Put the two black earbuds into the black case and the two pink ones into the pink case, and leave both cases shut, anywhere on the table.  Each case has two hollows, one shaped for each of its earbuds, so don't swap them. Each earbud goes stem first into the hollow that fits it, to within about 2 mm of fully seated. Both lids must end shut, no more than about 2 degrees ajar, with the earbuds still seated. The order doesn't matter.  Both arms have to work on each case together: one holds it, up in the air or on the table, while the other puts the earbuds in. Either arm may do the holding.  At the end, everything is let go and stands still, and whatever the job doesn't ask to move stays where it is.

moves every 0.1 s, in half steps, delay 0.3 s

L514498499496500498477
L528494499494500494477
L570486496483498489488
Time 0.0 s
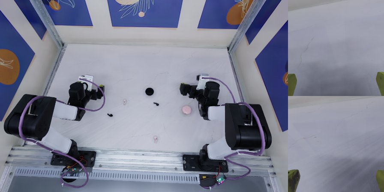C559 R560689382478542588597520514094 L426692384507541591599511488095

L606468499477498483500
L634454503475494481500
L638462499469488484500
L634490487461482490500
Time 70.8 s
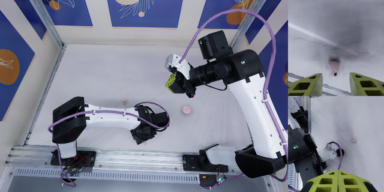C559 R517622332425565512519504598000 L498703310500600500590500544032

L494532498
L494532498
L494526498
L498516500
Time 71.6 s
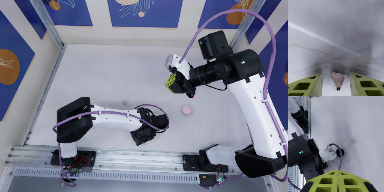C559 R517622332425565512519504598000 L497707310498600500590502544032

R500500500500500500506 L498500500500500500495
L498500500500500500495
L496500500500500502492
L496500498500500502492
L494500498500500502492
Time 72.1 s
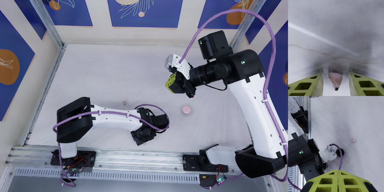C559 R517622332425565512519504598000 L498708310498600500590501544029

L494500498500500502492
L494500498500500502492
L492500498498500504493
L492500498498500504494
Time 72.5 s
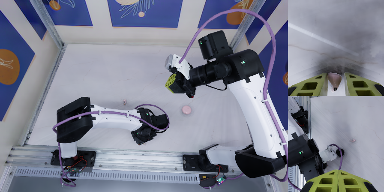C559 R517622332425565512519504598000 L498708310499600500590501544018

L492500496498500504495
L492500496498500504495
L492492498498500504506
L492484498
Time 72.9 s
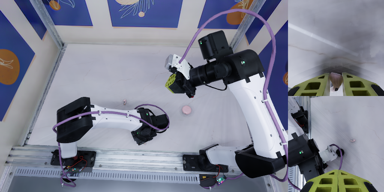C559 R517622332425565512519504598000 L499708310499600501590500544015

R500498498 L494466500498508504500
R500496500 L498450504500514502500
R500490500 L517446521500538496500
R500486500 L536448536501560490500
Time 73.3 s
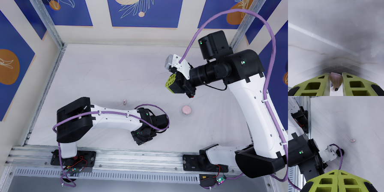C559 R517622332425565512519504598000 L497708310498600500590502544015

R500484496 L542458546501582488500
R502484494 L541472548501596490500
R504486492 L538486546500604494500
R504488492494500498500 L541492548500608494500
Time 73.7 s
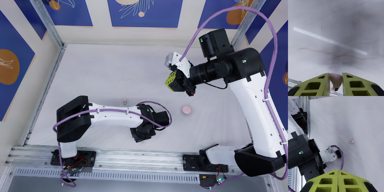C559 R516620333424564513519503598000 L497703312495600499595505529015

R504490492494500496500 L543490550502610492500
R504488492494500496500 L545488550502610492500
R504490492494500496500 L545486548501606490500
R505492490494502496500 L545488548502604492500
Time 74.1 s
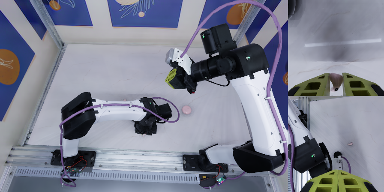C559 R516616333424563514519502598000 L499702318495600499599505484015

R505496490494502496500 L538488544502594492500
R503496490494500498500 L538488542502586492500
R504498492492500498500 L534490536502574492500
R502500492492500498500 L534492534503566490500
